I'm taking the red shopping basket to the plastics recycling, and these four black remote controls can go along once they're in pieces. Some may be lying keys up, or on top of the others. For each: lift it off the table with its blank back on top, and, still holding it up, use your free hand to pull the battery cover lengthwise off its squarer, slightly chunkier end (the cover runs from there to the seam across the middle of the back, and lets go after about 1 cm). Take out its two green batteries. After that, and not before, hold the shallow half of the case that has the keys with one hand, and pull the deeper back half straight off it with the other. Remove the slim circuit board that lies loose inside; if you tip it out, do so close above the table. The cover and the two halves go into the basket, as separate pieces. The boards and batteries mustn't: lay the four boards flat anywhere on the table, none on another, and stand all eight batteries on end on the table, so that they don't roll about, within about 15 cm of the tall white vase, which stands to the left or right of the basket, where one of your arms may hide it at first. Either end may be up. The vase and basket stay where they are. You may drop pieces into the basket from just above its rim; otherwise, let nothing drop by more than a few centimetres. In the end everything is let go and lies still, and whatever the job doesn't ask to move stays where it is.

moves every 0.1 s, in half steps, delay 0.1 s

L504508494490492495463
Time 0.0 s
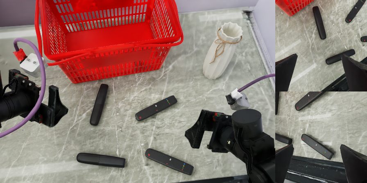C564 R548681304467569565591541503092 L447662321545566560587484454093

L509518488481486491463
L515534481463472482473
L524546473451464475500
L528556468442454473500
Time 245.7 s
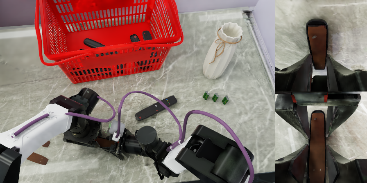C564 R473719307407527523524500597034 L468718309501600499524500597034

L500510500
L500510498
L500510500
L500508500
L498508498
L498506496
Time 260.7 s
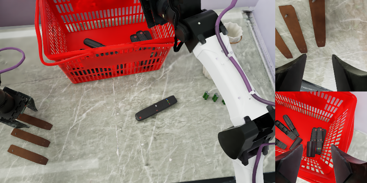C564 R515646388462544582587487547055 L416704324502599510542490590054

R515550419478476459500 L638424496557526485500
R513546413479474457500 L636422500559524483500
R513546409479472457500 L634418504561522484500
R513546409479472457500 L632420504559522483500
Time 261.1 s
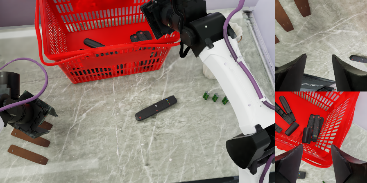C564 R519647378464555576579475556055 L439694317511594533556467576054

R513548411477470457500 L616426507553518483500
R515554413475470456500 L602434510547514485500
R520568399471462446500 L575444514539508486500
R525582383468454438500 L559452518533504488500
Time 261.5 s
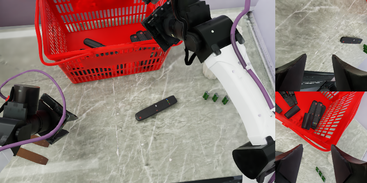C564 R522648369465563569569467564055 L453687314520586547561451562054

R523596377464446432500 L537462522527500492500
R523602381462442430500 L521470523522498493500
R518616399462438430500 L513474523518498495500
R517632409460436430500 L511476523516498495500
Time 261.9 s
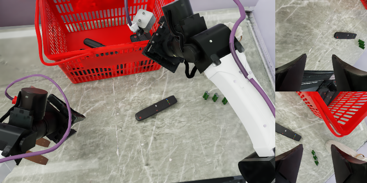C564 R524656354469578554544461581055 L458685314523582552561446558054

R513646423458434431500 L511474521516500495500
R508650432458432433500 L511474521516500495500
R501662448456430435500 L509476519514500497500
R499686456452428435500 L507484512510500499500
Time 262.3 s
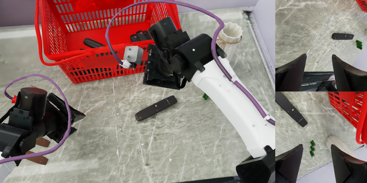C564 R524669345479590537509464593055 L459684315524580555560443557054

R496698462448430437500 L504492508
R498696462447432441500 L502496504
R500670464455442451500
R504648466462452460500
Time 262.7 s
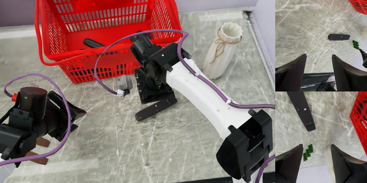C564 R522692343493598517475482595055 L459682317524578558560441554054

R508616466472466470500
R512598469477476477500
R512580469481484481500
R512566471481488483500
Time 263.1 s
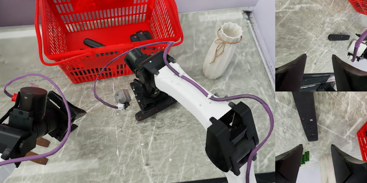C564 R521704343499600510461491591055 L459682317524578558560441554054

R512558471481490483500
R512554469481492483500
R514554467481492483500
R514554467481494483500
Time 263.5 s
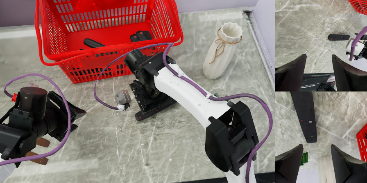C564 R521705343500599510459491591055 L459682317524578558560441554054

R514550469481494485500
R512534475485496487500
R511512483490498493500
R509496488
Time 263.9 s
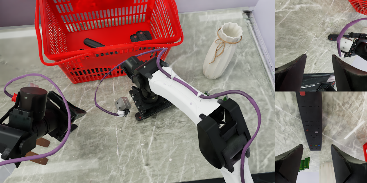C564 R521712340505600503456499590055 L459682317524578558560441554054

R504492496
R502492498
R500492500
R500492502
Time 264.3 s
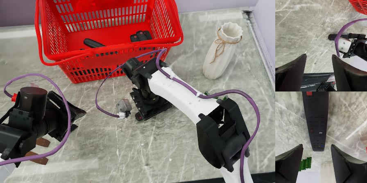C564 R522712339507600501456502590055 L459682317524578558560441555054

R498492502
R498492502
R500492502
R500492504
R500492504
R500492504
R500492504
R500492504
R500492504
R500494502
R500496502
hold
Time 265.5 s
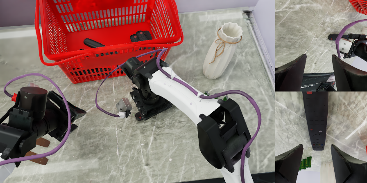C564 R522711339506600502456501590055 L459682317524578558560441555054

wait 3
R500514500
R500524500
R500536502502498500500
R498542504
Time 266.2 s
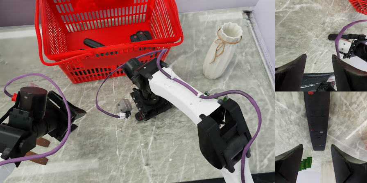C564 R523713339506600502456501590055 L459682317524578558560441555054

R496538508
R493530512
R491520512
R493516510
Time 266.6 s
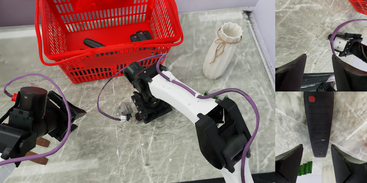C564 R523717338506600502456501590055 L459682317524578558560441555054

R496516506
R498514504
R498514504
R500514502
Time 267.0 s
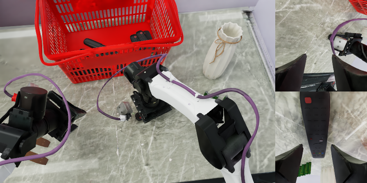C564 R522717339505600503456500590055 L459682317524578558560441555054

R500514502
R500514500
R500510500
R502510500
R502510498
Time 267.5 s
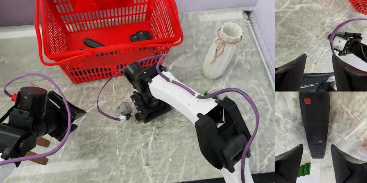C564 R522717339505600503455499589055 L459682317524578558560441555054

R502510498
R502510498
R502508498
R502506498
hold
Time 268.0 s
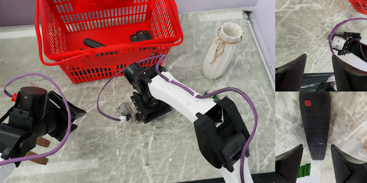C564 R522719339506600503455500589055 L459682317524578558560441555054

hold
R500498500500500500460
R500498500500500500460
R500498500500500500460
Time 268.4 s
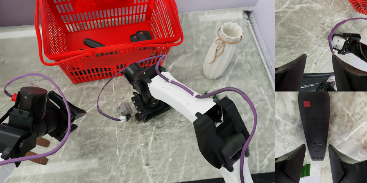C564 R522719339505600503455500589040 L459682317524578558560441555054

R500498500500500500466
R500498500500500500466
R500498500500500500466
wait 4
R500474500 L502498498505502486506
R500448500 L506494496508506474506
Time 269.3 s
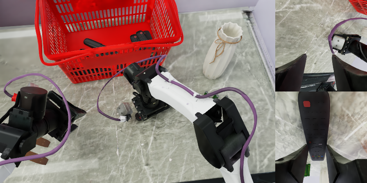C564 R522719339505600503455500589034 L459682317524578558560441555055

R494406498500508506490 L508486492517510453505
R488368497503516514490 L513484489522516435500
R481374487504536528490 L521478485526524425500
R478394473504552538490 L533466486533534420500
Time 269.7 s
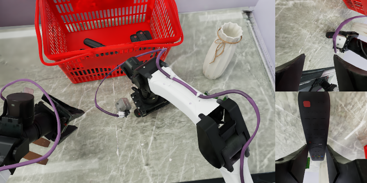C564 R521711340504600503457499590034 L458682316538569561548428550060

R474412462503566550490 L541454484537544420500
R470426464503572556490 L541446480541550422500
R462438468500574562490 L539440476544560428500
R449442479500574566490 L536440472548566435500
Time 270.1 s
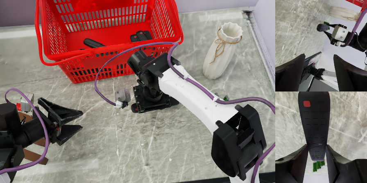C564 R520702334490599503482495598034 L462679315566543562525410536060

R441442484496572570490 L532442466547572447500
R437438486494570574490 L526440459551576455500
R433434486489568578490 L534444460546568469500
R431430484487564579490 L542452462541558478500
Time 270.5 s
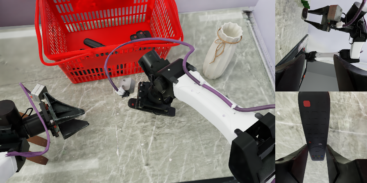C564 R517700329469595506517499599034 L466675316589513544506402517060

R427424486483560581490 L548460469533540488500
R425420488481556583490 L549466477524528493500
R423418487475552585490 L531474486516514497500
R425414488471548584490 L512484493510506497500
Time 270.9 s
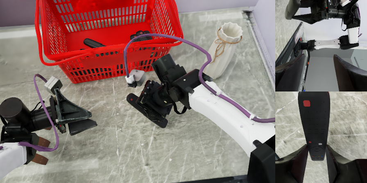C564 R512697325446584510543518588034 L473671313596502528501400503060

R423408485467540586490 L500492496
R423404483463534586490 L498496498
R423398479459526586490 L498498496
R425394478457520586490 L498500496
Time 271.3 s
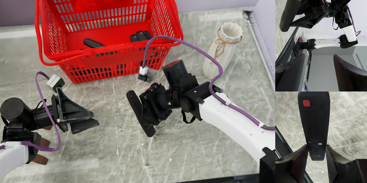C564 R506694320426567510553548570034 L474669313596500526500400499060

R427388474453512583490 L498502496
R430384472451506583490 L498504496
R432378468447496579490 L498506496
R436380464445488575490 L498506496
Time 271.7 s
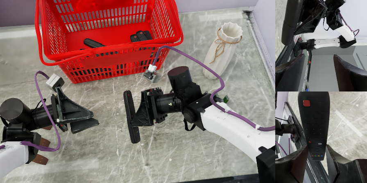C564 R498689316411544506542579546034 L474668313596499526500400498060

R438390458444478565490 L498508496
R445404453441470557490 L498506496
R451414447447464545490 L498506496
R459418443456462537490 L500504498
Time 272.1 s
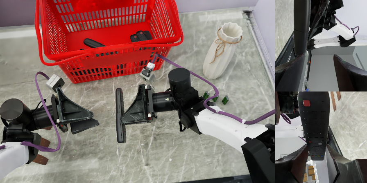C564 R490680313402519495518597519034 L474669313596499526500400499060

R473424450468466530490
R480430459479470525490
R488440471491478519490
R491450479499484516490
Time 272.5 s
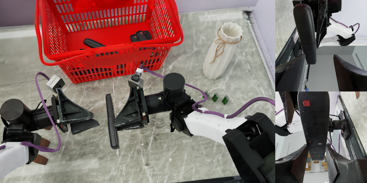C564 R485676308402506481507600498034 L474669312597499526500400500060

R495454486505488512490
R495460488509490513490
R495466488509490511490
R495466490511492511490
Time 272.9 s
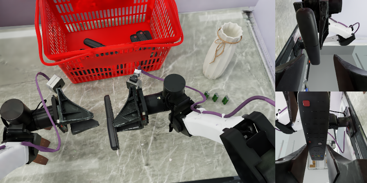C564 R485673307402503478505600495034 L474669312597499526500400500060

R494470492512492509490
R496478496510496507490
R498488498506498504490
R500494500
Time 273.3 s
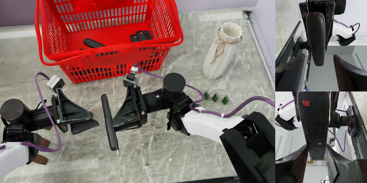C564 R484670306403501475501600499034 L474669312597499526500400500060

hold
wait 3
L510500503
L518500503
L532500508500502500500
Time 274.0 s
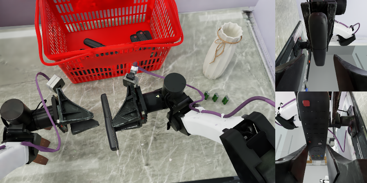C564 R484669306403500475500600500034 L475669312597500526500400500060

L545498513
L547496519
L543488525504496500500
L532482530508494500500
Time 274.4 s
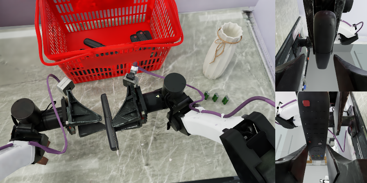C564 R484669306403500475500600500034 L480671311598501521500400503060

L524482529508492500500
L517484525508492500500
L511486521506494500500
L507484518506496500500
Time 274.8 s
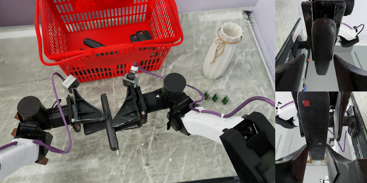C564 R484669306403500475500600500034 L483671312598501522500400503060

L507484516508496498500
L507484516508496498500
L507484516508496498500
L505482514508496498500
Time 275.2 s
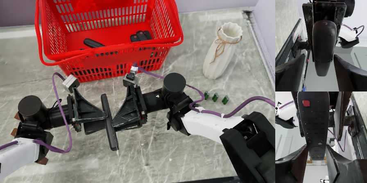C564 R484670306403500475500600499034 L484671313597501523501400504060

L503484510508498498500
L502492504
L500496500
hold
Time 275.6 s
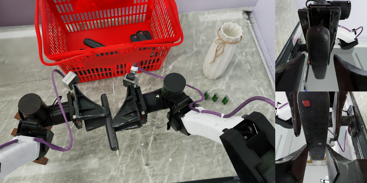C564 R484670306403500475500600499034 L484670315597500524500400501060

L500498498500500500460
L500498498500500500460
L500500498500500500460
L500500498500500500466
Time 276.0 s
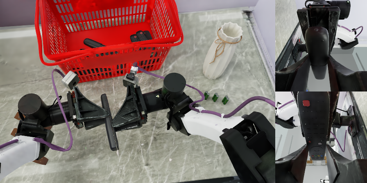C564 R484670306403500475500600499034 L484669315597500524500400500035

L500500498500500500466
L500500498500500500466
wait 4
R500500500500500500522
R500500498500500500522
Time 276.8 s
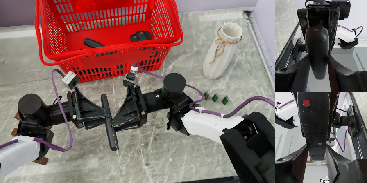C564 R484670306403500475500600499034 L484669315597500524500400500035

R500500498500500500521
hold
hold
hold
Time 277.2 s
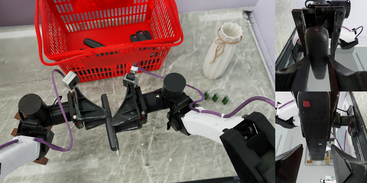C564 R484669306403500475500600500055 L484669315597500524500400500035

hold
R526502506
R549502513
R571512516518506503500 L474502492496498500490
R583526517534512504500 L449504487494498502490
R560538506556518507500 L443520487472486504490
R530546494570520508500 L449536487451478507490
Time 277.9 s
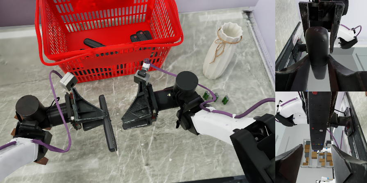C564 R493670308402500479499600508055 L481669314596500527500400501035

R507554490578522505500 L469556484433474512490
R496560494582524501500 L481572491421468515490
R492560496584526497500 L482582499415462521490
R492560500587526493500 L480590499410460527490
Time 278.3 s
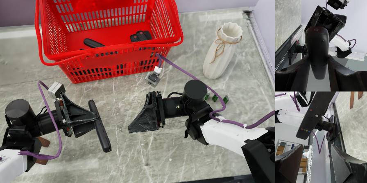C564 R495674305401503488497590543055 L476672313592512538503403523035

R494564502585528489500 L478596497410460533490
R496566504585526485500 L480592493412464539490
R498568504583526479500 L482582493419466545490
R498566506584524477500 L482572493425468550490
